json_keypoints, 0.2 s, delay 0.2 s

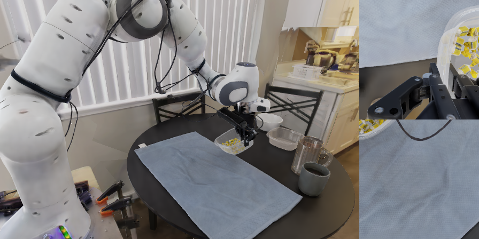R 713 -29 142, 19 2 -98, 16 99 5, 17. Camera 51 -501 582, 51 76 -40, 83 -56 1
{"arm": {"points": [690.8, -30.7, 260.0, 710.5, -46.9, 141.4, 716.3, -10.7, 143.1]}}

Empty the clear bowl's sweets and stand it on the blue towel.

{"arm": {"points": [747.5, 0.0, 253.3, 775.3, -18.1, 137.5, 779.0, 1.9, 137.1]}}
